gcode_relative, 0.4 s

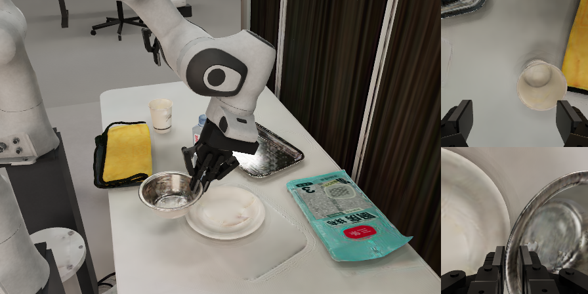R 392 -181 98, -39 -3 -92, -92 -3 39, 12. L 412 222 231, 3 1 -100, -99 -11 -3, 64. Camera 246 -867 645, 23 81 -54, 96 -27 0

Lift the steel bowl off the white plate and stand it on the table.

T1 G91 G1 X-18.2 Y-0.4 Z-36.5 A-0.2 B-0.2 C-0.1 S0.4
T2 G91 G1 X82.6 Y-35.9 Z-65.7 A0.2 B0.0 C5.6 S64.0
